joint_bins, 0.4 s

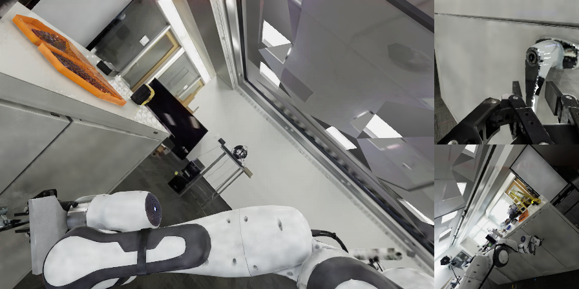R joints 14 75 6 -73 9 184 66, 787 249 -332, 54 23 -81, 72 38 58, 34. Camera 353 519 159, 59 -80 -6, -53 -44 72

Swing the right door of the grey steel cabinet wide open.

128 128 128 128 128 127 128 99
